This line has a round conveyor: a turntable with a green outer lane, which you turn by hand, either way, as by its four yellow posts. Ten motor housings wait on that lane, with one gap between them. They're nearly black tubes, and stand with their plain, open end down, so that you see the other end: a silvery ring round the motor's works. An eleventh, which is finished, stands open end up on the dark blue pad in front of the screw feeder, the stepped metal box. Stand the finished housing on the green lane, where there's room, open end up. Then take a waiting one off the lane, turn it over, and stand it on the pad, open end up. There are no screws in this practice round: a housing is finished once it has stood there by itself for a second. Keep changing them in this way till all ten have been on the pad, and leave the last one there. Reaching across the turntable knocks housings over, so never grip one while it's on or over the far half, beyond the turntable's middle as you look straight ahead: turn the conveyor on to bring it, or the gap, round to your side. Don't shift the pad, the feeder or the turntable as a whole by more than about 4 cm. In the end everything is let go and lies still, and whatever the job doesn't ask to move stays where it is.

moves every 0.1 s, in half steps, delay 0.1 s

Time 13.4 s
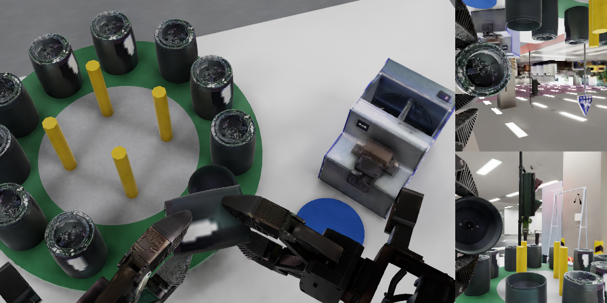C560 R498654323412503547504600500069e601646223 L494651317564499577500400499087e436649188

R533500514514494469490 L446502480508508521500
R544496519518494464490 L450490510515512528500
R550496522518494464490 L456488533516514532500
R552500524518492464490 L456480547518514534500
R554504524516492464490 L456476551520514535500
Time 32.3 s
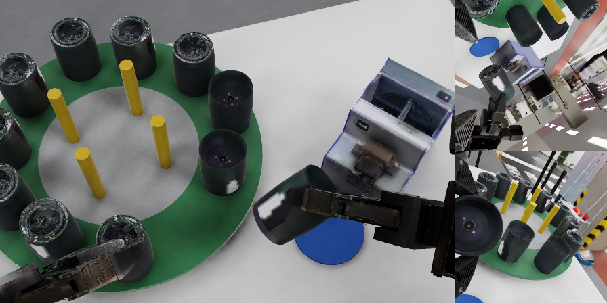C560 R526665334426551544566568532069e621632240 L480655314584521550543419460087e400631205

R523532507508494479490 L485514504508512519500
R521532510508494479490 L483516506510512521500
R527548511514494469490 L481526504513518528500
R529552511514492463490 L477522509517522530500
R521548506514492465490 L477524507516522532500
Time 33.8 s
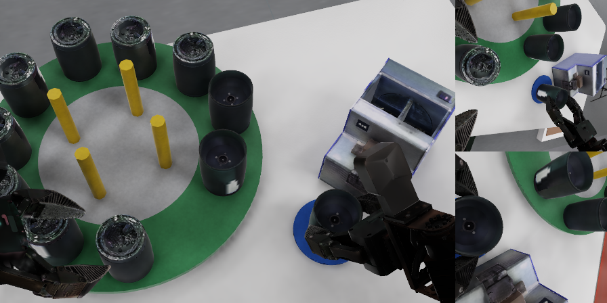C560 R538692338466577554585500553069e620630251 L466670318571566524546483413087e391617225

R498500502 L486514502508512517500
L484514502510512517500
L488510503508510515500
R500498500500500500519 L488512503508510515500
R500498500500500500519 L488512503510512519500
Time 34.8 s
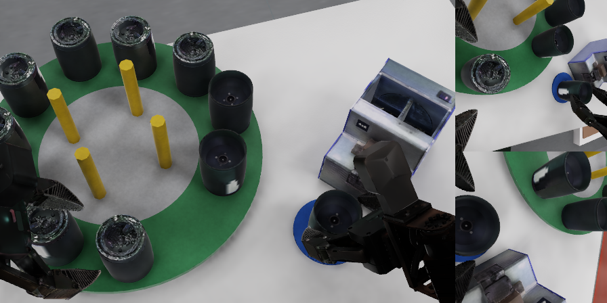C560 R538692338466577554585500553087e620630251 L462673319561576522534500406087e391614228

L494506499
L496504500
hold
hold
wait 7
R500500500500500500460
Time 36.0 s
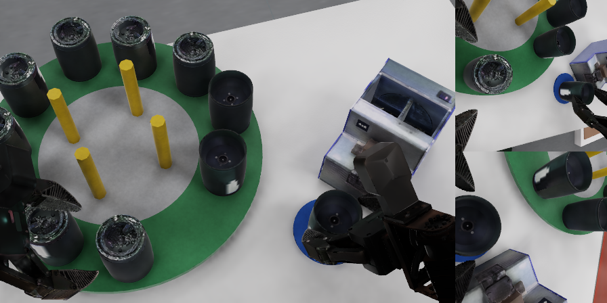C560 R538692338466577554585500553087e620630251 L462673319561576522534500406087e391614228

R500498500500500500460
R500498500500500500464
R500498502500500500478
R500482502500502500478
R500466502500504502478
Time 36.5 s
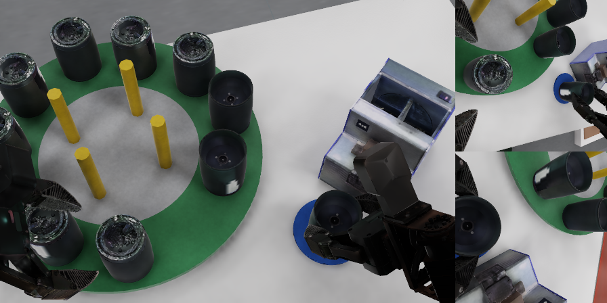C560 R538692337467578554585500553069e619631252 L462673319561576522534500406087e391614228

R491444507502512502490
R487434511502520500490
R461448510504512502490
R446466512504506502490
R431484506
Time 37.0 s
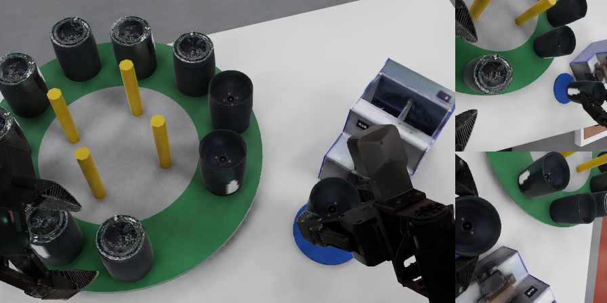C560 R533681338473577558590499544069e612636255 L462673319561576522534500406087e391614228

R423492507
R435496507
R435496505
R431496506
R419494505
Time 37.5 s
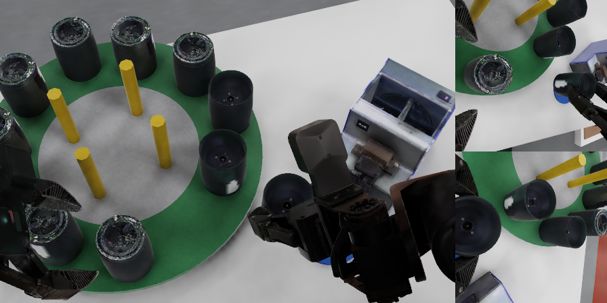C560 R516681339473577558590499543069e598642261 L462673319561576522534500406087e391614228

R443494506
R445496506
R437498509
R423496503
R427498506
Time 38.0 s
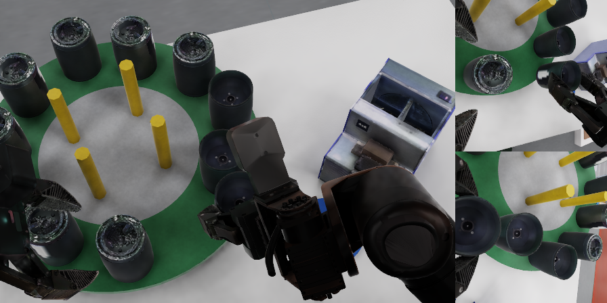C560 R500681340472577557590500544069e585645265 L462673319561576522534500406087e391614228

R431504506
R443514504 L504506502
R457520503 L507510505
R477516503e500492516 L525532509
R490510501e512490517 L538548516
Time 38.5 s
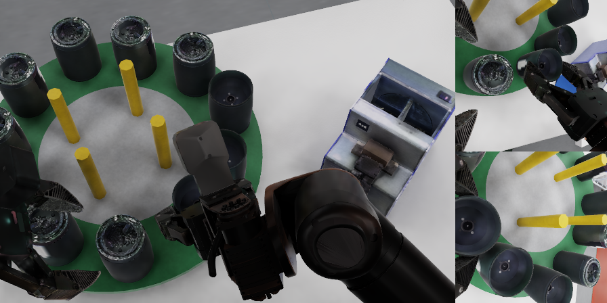C560 R488685340472577557590500544069e576646268 L463676321560577523535501406087e392616229

R500502504 L531536508
R500500504500500500514 L525530507
R498498504 L525532513
R498496502500500502513 L528526505498500500467
R500496500500500502507e513490512 L514514504500500500467
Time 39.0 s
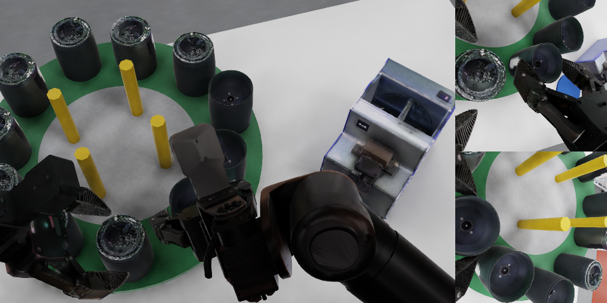C560 R488685340472577558590500544081e578645270 L471686322560577522534500406083e396621233

R508478487e519492508 L504502504500500500464
R517462476 L502500500500500500478
R522450468502498504500 L502492500498500498478
R534450466499500506500 L502482500498498498478
R529464475 L504480500
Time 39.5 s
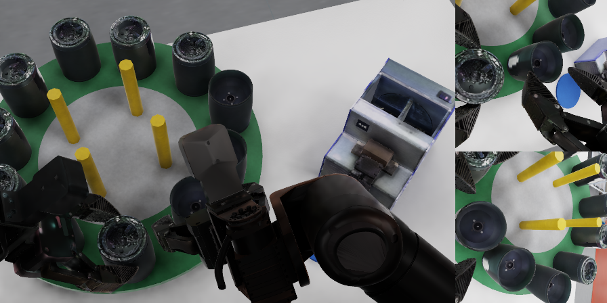C560 R493677334470577557590502544083e583644269 L471686322560577521535498406069e397622234

R532474484497502508500 L510456503495492487490
R544480485494502513500 L516438502490484479490
R547482491494504517500 L517442506489480475490
R539486490494504521500 L522454502487480470490
R530486487491504525508e563490461 L524468501484478468490
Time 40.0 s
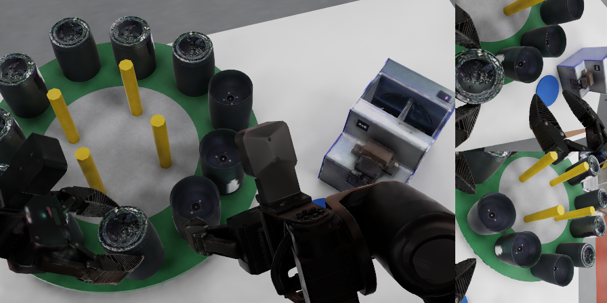C560 R501671331461574555589516542083e595643262 L475674322570567523545483412069e397623232

R526486487491504529508e559488456 L522474501483476470490e522536480
R520486486490504533510 L522476501483476470490e525540479
R520488486488506535507 L524474499484478468490
R520488486486508535500 L522474501486478468490
R518488486486508537500 L520474502485476470490
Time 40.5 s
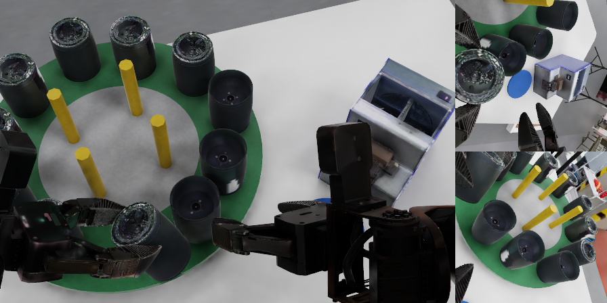C560 R505667327442565549581546535094e607641249 L481669322581551530554457427069e402631226

R518488486486506537500 L520476500483476470490
R520488484486506537500 L520476500484478468490
R519488488486508537500 L518476502484478468490
R520490486486508537500 L518478502484476468490
R519490488486506537500 L518476500484476468490
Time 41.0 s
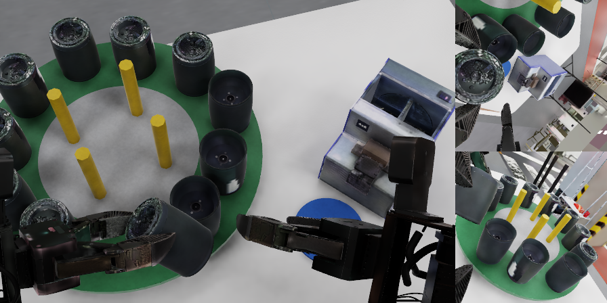C560 R508661324424546546561575525094e613640234 L486664322585533541552433447069e410640219

R517490488484506536500 L518478498484478468490
R515490490484508536500 L516476500484478468490
R513488489486508539500 L516476502484478468490
R510490487486506537500 L514476502486476468490
R507490489486506535500 L514476502486476468490
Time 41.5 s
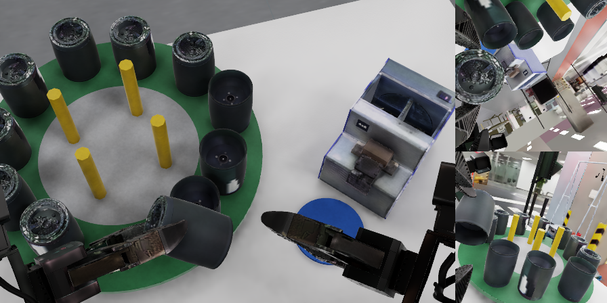C560 R510657320414524545533594513094e612639223 L491659322582518554540414468069e423648210

R503490488486506533500 L514478498484478468490
R500490486489506529500 L514478500484478468490
R500490486491504525500 L514476502484476468490
R502488486491504523500 L514476500484478468490
R503490488492504517500 L512478497486478468490e542502450
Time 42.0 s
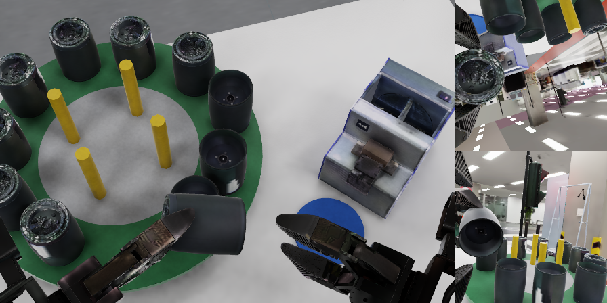C560 R510653317412505547508600504094e609640216 L495655322573506568519402489069e437652199

R506490487492502513500 L510480499486476468490e534496448
R507492491495502509500 L515486494487484474490
R505494493497502508500 L515486494490488479490
R502496496 L506488499495492487490
L504490498e466492494
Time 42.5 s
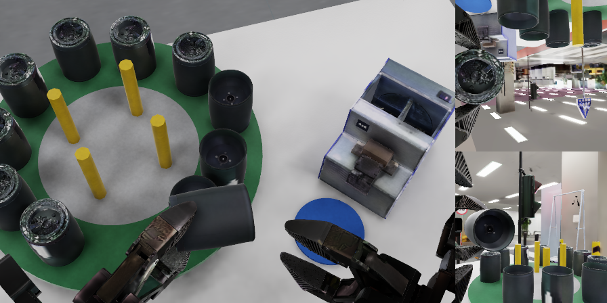C560 R511651315413500548500600500094e608640212 L497653322563501578501400501069e444652190

L500492502e456492501
L504492498
L506488499
L502488500
L498494502
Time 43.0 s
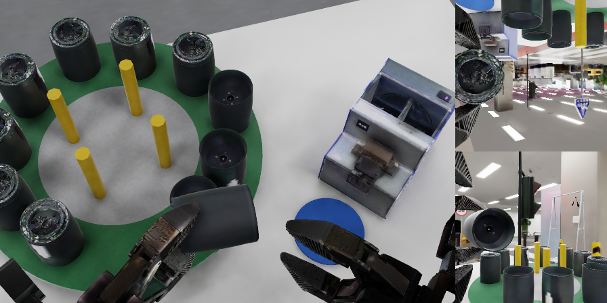C560 R511651315413500549500600500094e608640212 L497652322563501578500400501069e441651189

L498496502
hold
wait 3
R487500509
R474502519
R452500531
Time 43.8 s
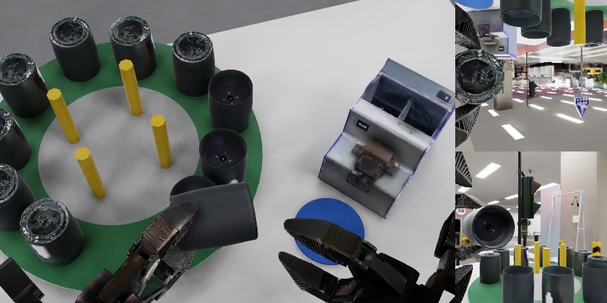C560 R509651316413500549500600499094e606641214 L497652322562500578500400500069e440651189

R441500538 Le473494503
R457496525 Le470494503
R470496517502498500479 L502502498
R472502517502500498479
R478500514502500498460
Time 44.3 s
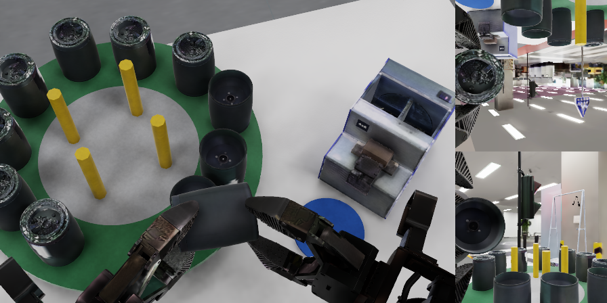C560 R499652322413500548500600500082e601646220 L497651322563500578500400500069e437650189

R489498505500500500464
R498500504500500500475 L500502500500500500504
R498500502500500500478 Le480494502
R500500502500500500478 L498500496500500502519e478494499
R500498502500500500478 L495500491500502502518
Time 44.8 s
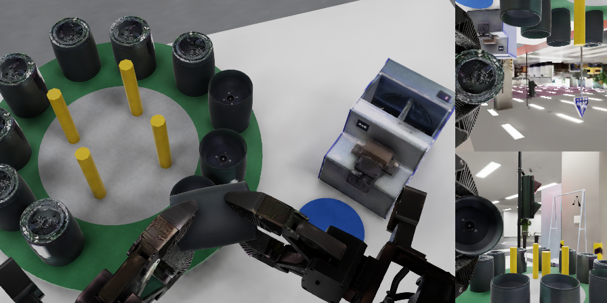C560 R498652323412500548500600500069e600647222 L497651322563500578500400500071e434649189

R504500504503500494490 L479500475500500500515
R507500505505498489490 L462506461500500502507
R521498508511494477490 L447510474502504514500
R531498512514492469490 L436508493505506525500
R536496516516494470490 L435502527507506529500
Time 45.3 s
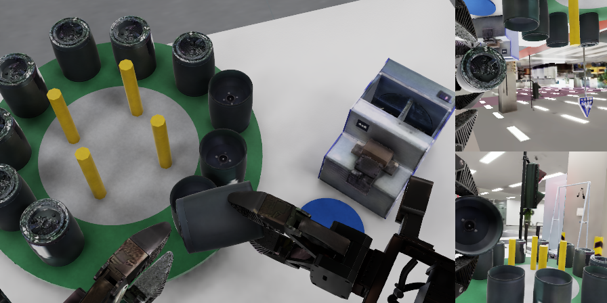C560 R502654325412512546515599505069e604645225 L487651316565503576508400498087e426645188

R535494514513494473490 L442500548509506527500
R533496512511494475490 L445500554509506527500
R531496514513494477490 L447502554507506525500
R531500514513494477490 L445500558507506527500
R533504514511496475490 L445500560507506527500
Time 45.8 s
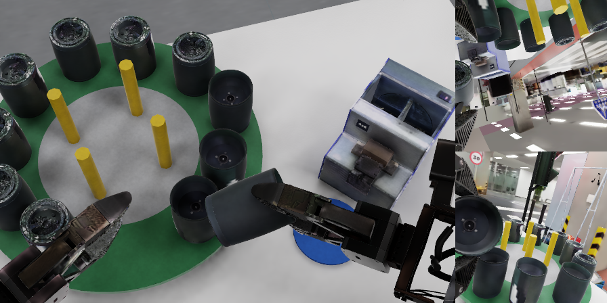C560 R510655328414527544537592515069e612640232 L475651328568513572529405489087e414641200

R521498508508496485490 L465502540504504517500
R519502508508496487490 L465506538504504517500
R527512509508496481490 L461512546503506523500
R536516516511496475490 L443506560507504527500
R521508510508496485490 L465502538504502517500
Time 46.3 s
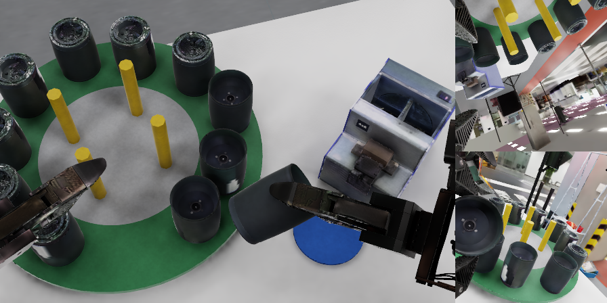C560 R517658330419539543552583523069e618636236 L465652339569522569546413482087e406637214

R523514511508496483490 L466508536504504517500
R533528512511494477490 L459518546505508523500
R535528514511494475490 L447512554507506525500
R534534516511494473490 L450512553507506529500
R536546516512494469490 L450520553508508533500
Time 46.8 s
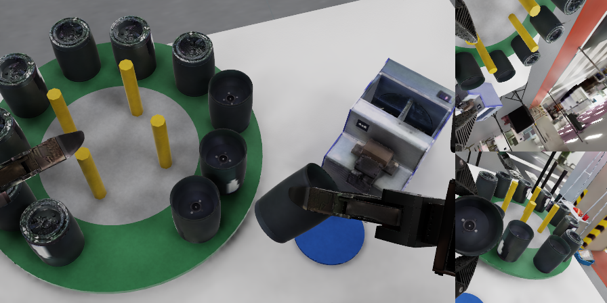C560 R525665334426551544565568532069e622631240 L456655350568532566561424475087e402631227

R525536509508496479490 L461512542507506523500
R523538509509494477490 L463516538507506525489
R529552509514492467490 L457528541508508535489
R531554512514492463490 L455526545510510537480
R523550507514492463490 L459526540510510537485
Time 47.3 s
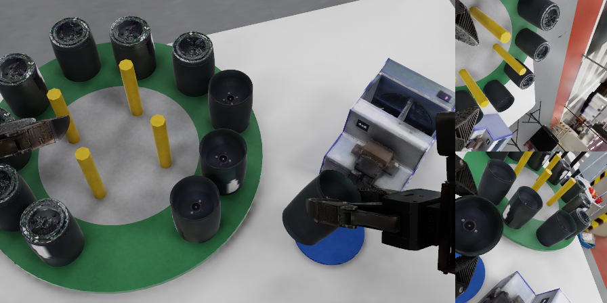C560 R534678337440565546579544541069e624629244 L446660360562545564576446464076e400625237

R510524503508494479490 L475518521505506523490
R504520500508494479490 L482516516507506523486
R509528505513494471490 L476524517509508531488
R502520500508494481490 L484518512505506523491
R498516498508494481490 L486512513506506521500
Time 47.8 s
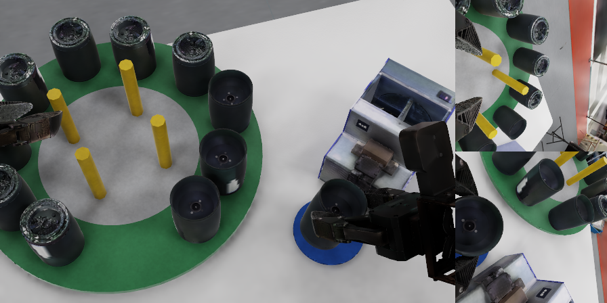C560 R537686338452573550585522548069e623628248 L441664365555554563583467456056e400621243

R506518505511494475490 L483516512507508527500
R498516500509494477490 L487512509507508523500
R496510502508496485490 L489508507508506521500
R496506502507496489490 L485510506505506523500
R498508500505496489490 L485508508507508523500
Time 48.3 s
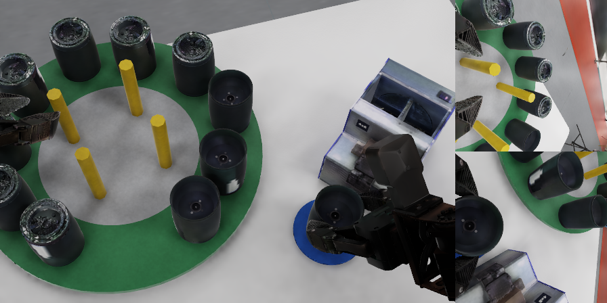C560 R538690338464576554585504552069e621630251 L438667368547561564585487449056e400618245

R496504500503498492490 L489506507506506517500
R496504502 L492508503502504514500
R498506502 L492506503502504514500
R500506502 L492502503503502508500
L494502499
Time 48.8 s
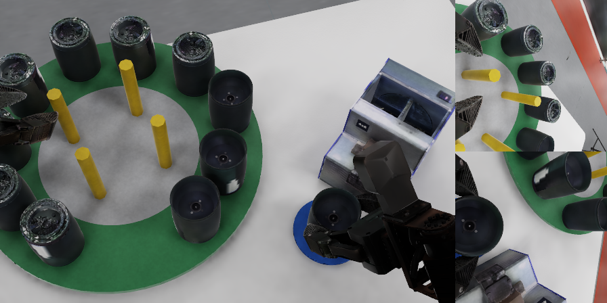C560 R538692338466577554585500553069e620630252 L437668369542564564584499445056e399617246

R500502500500498500519 L494504499
R500500500500498500519 L494504499
R502500500500500500516 L494504499
R502500500500500500508 L494504499
L494504499
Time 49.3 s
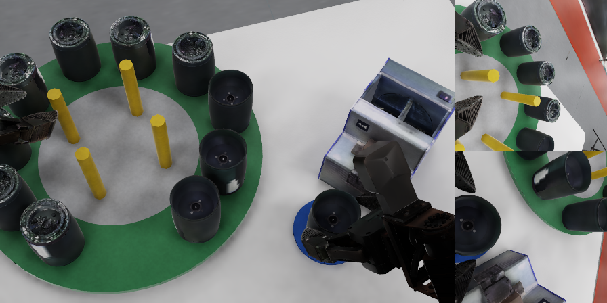C560 R538692339466577554585500553087e620630252 L437668369542564564584500445056e399617246

L496502500
hold
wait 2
L507510509
L512520517
L527534531500500500487
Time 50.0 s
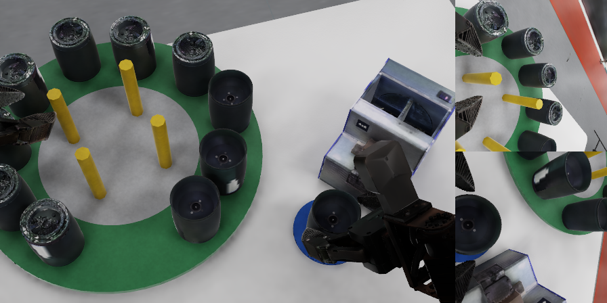C560 R538692339466577554585500553087e620630252 L437670371541564564584500446056e401618247

L529540542500500500487
L528534533500500500473
L520522522500500500479
L509508513500500500470
L503500506500500498479
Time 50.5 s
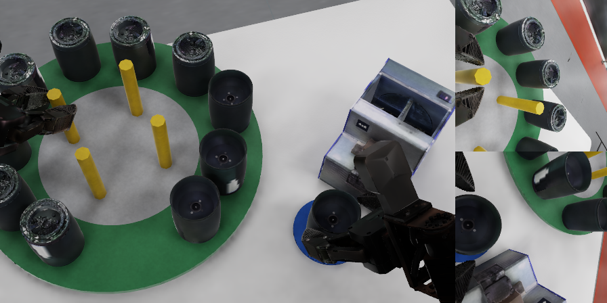C560 R538692339466577554585500553087e620630252 L442678378541565565584501446025e407620253

L502496502500500498486
L500496500500498500489
L498496498500490500489
L497496494500484500489
L493496487502478500490
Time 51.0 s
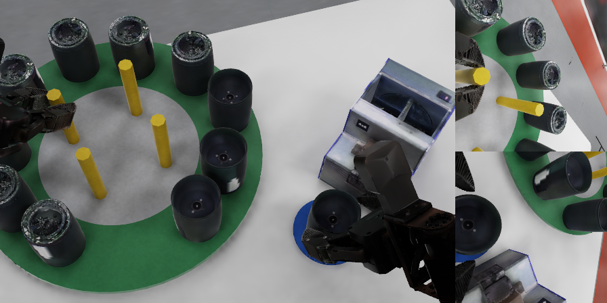C560 R538692339466577554585500553087e620630252 L441678377537565567587500451022e407622252

L492496483502472498490
L493496477500466498490
L493496475500462500490
L493496473502460500490
L495496471502460500490
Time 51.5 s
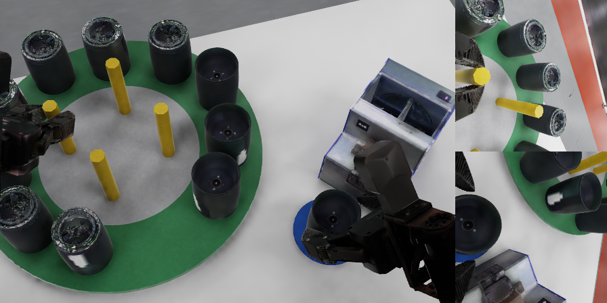C560 R538692339466577554585500553087e620630252 L439678372514565575598501481022e411631245

L497496471500460498490
L499496472500460498490
L501496472500460498490e573556482
L501496472502460500490e580552485
L503496472502458500490
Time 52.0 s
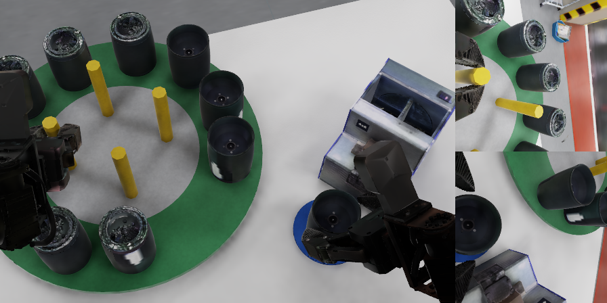C560 R538692339466577554585500553087e620630252 L439678365487564575599500517022e425643240

L505498472500458498490
L507498475500462498490
L506498479500464500490e542514499
L504496482500472500490e520504502
L503498488500480500490
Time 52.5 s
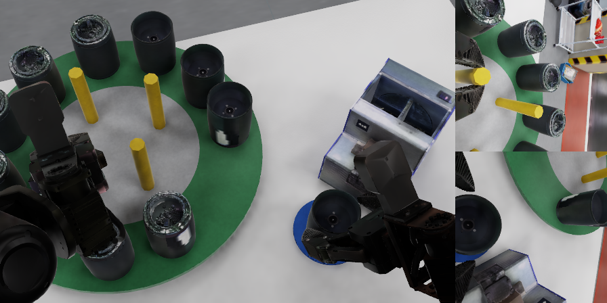C560 R538692339466577554585500553087e620630252 L442678359464565567588500548022e439649239

L499498494500490502514
L496496498502496502513e486496502
R500500500500500500476 L499484494502498500519e476494501
R500500500500500500476 L507470491500500500513
R500500500500500500463 L516448484500504500508
